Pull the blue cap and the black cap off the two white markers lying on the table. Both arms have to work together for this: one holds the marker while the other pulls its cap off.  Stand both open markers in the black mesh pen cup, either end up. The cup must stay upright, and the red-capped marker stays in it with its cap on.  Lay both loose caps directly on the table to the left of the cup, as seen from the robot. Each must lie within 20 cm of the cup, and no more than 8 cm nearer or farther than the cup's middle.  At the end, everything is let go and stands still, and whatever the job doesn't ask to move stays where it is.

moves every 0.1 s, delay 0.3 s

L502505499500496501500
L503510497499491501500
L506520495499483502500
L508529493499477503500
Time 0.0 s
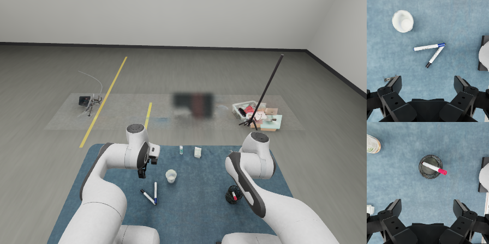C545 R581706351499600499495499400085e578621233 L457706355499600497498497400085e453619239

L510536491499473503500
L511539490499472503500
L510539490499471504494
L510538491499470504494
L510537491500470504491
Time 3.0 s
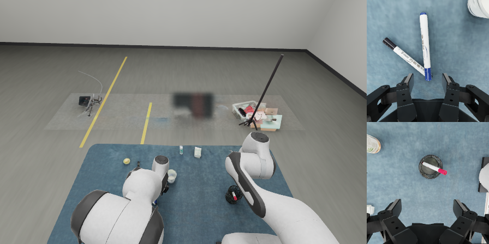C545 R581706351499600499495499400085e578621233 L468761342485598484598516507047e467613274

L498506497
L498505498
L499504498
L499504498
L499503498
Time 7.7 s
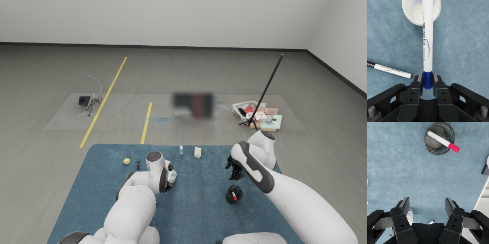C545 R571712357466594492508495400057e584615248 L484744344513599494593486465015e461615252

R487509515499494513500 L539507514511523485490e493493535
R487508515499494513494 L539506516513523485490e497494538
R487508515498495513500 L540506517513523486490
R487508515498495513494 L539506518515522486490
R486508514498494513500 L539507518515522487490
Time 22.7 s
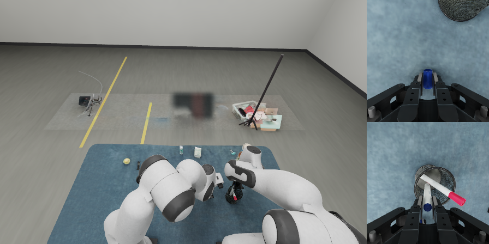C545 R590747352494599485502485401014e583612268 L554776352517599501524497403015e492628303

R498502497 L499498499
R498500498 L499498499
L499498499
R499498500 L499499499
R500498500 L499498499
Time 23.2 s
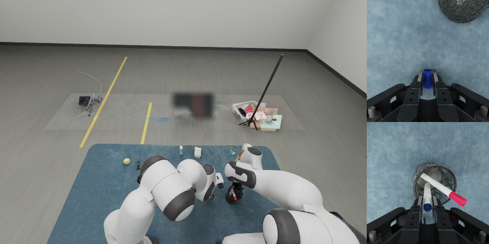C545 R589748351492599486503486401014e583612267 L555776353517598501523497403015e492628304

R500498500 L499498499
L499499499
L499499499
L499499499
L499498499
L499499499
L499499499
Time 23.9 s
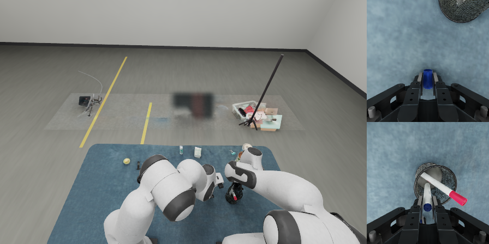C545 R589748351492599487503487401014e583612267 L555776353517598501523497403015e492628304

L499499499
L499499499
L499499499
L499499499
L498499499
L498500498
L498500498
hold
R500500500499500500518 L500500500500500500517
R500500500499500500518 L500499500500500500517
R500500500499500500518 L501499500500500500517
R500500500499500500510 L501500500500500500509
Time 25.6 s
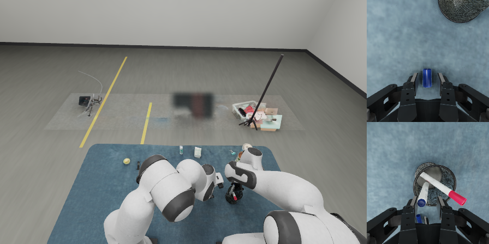C545 R589747351492599486503486401032e583613265 L554773353518598501523497403032e488625301

R505453507 L456430496501511503500
R506457506 L447446495501511503500
R506462504 L443462494502512503500
R506466503 L442476495502512503500
R506477502500500497500 L457488497501510503500
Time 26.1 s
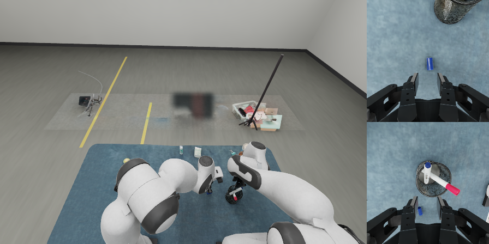C545 R589734353490599486503487401032e583613259 L546753353516599500515498401032e476617292

R506478502499500496500 L458494498501510503500
R506477502499500496500 L457497500501511503500
R506473503499500496500 L451499501502512503500
R506478503499500496500 L460499502501509502500
R506480503499501496500 L458498501501509502507
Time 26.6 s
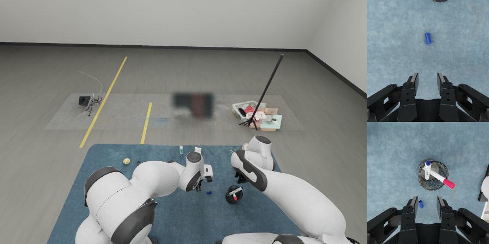C545 R589726354489599487504487401032e584614254 L530747352514599500504499400032e462612284

R506483502499501496500 L457498501501510502507
R506484501499501496500 L452498501502512502505
R506487501499501496500 L461498502502509502500
R506491500499501496500 L459497501501509502500
R505494500499501496500 L457497501501510502500
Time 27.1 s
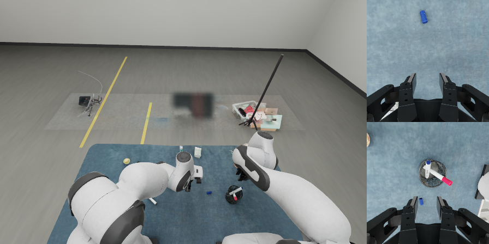C545 R590719355489599487504488401032e584614252 L515748351512599499494500400039e455612280

R505496500499501496500 L452498501501512502500
R505496500499501496500 L461498502501509501500
R505496500499501496500 L459497502501509501506
R504496500499501497500 L458497501502510502506
R502497500 L452498502502512502500
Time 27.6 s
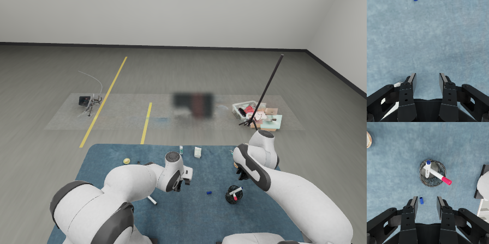C545 R590718356490599487505488401032e583614252 L500749351511599499483501401038e449612276

L462497502501509502500
L460497502501509502500
L457497502501510502500
L451498502501512502500
L460498502501509501500
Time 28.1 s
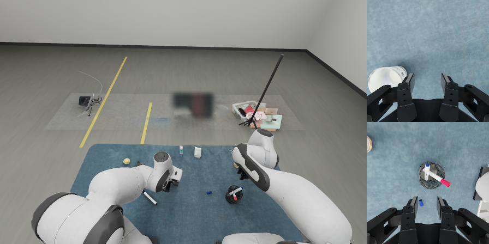C545 R591717356493599486503487401032e583614252 L487749351509600499474501404044e443612271

L459498502501509501500
L457498501501510502500
L451499502501511502500
L461498502501509502500
L459502502501509502500
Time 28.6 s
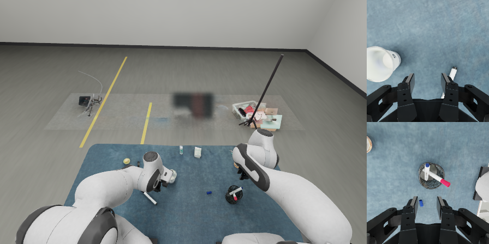C545 R591717356493599486503487401032e583614252 L471750351507600498462501407044e440613266

L458505502501510502500
L451508502501511502500
L461507502501508502500
L464515503501508502500
L469521504501509503500
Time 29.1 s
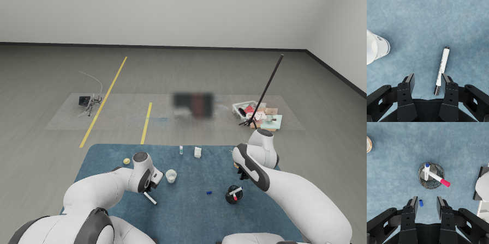C545 R591717356493599486503487401032e583614252 L457751350507600498453501412044e438613264

L471526506501509503500
L471527506501508504500
L473524507501507504500
L478522507501506504500
L483519508501506504500
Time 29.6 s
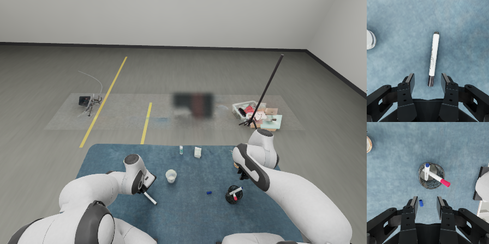C545 R591717356493599486503487401032e583614252 L449757349507600498445502416044e439613268

L487517508501505503500
L490516508501504503500
L491515508501504503500
L492514508501503502500
L492514508501503502500
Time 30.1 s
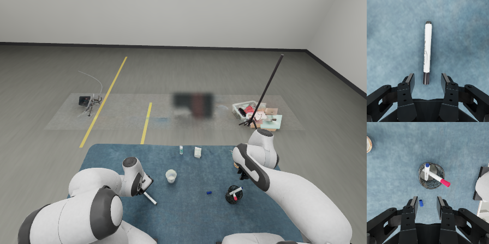C545 R591717356493599486503487401032e583614252 L446762349505600498441501419044e441612275

L492511508501502502500
L492508508
L492505509
L492503509
L492503510
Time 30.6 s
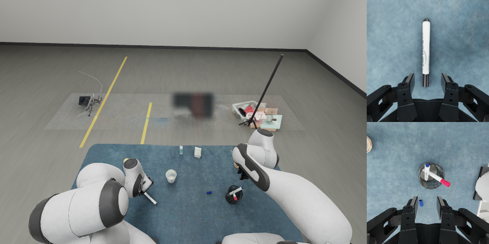C545 R591717356493599486503487401032e583614252 L446765349504600497440500420044e443612280

L492503510
L493503509
L495502507
L497501504
L499500502
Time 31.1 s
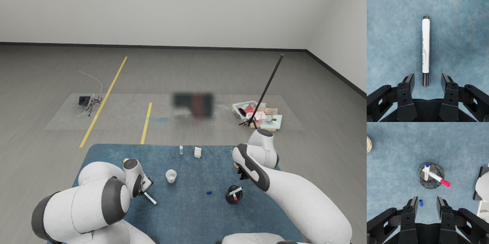C545 R591717355493599486503487401032e583614252 L445766350504600499439501421044e443612282

hold
hold
hold
hold
hold
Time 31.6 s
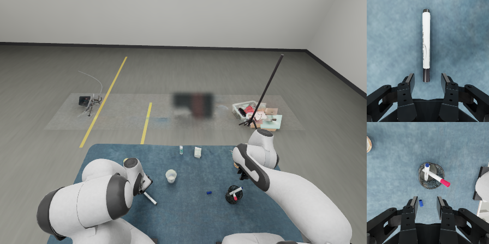C545 R591717355492599486503487401032e583614252 L444766351502600499439500421044e444613284

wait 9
L501500498
L500501498
hold
hold
hold
hold
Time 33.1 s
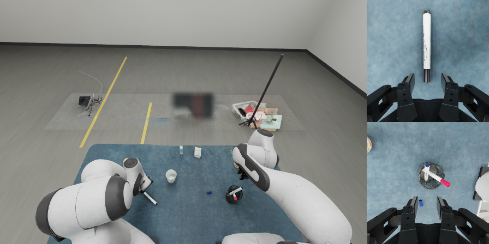C545 R591717355492599486503487401032e583614252 L444766351503600499439501421044e444613284

hold
L498509502
L496517504501500502500
L494525507501501503500
L492532508502503505500
L490531506501503506500
L489528506500504506500
L491521507499504506500
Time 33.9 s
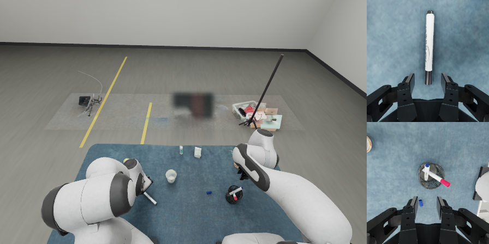C545 R591717355492599486503487401032e583614252 L445769352505600500441504419044e448613289

L491515509500504505500
L491509509500503504500
L492506509501503503500
L494504508501502502500
L495504507
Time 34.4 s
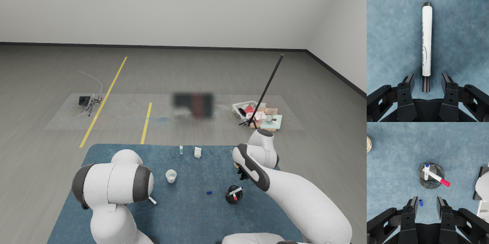C545 R591717355492599486503487401032e583614252 L444776351502600500440501420044e456616300

L496504505
L497504503
L498503502499501501460
L499501501500501501460
L500499501500500500460
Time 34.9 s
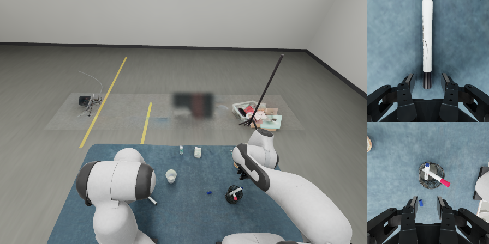C545 R591717355492599486503487401032e583614252 L443776353500600501439501421044e457617302

L501498500500500500468
L501498499500500500477
L501499498500500500485
R497501501501501502500 L501488503500500500486
R493501501502502505500 L500478508500500499486
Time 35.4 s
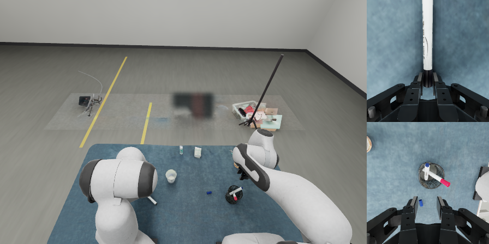C545 R591717355492599486503487401032e583614252 L442777354499600501438500421014e458617303

R488502500503503507500 L503465513
R486502499503503509500 L509456515499497496490
R485502498503503509500 L512450517500496495490
R484502498504504509500 L519448518499493491490
R484501498504504510500 L524449517499491488490
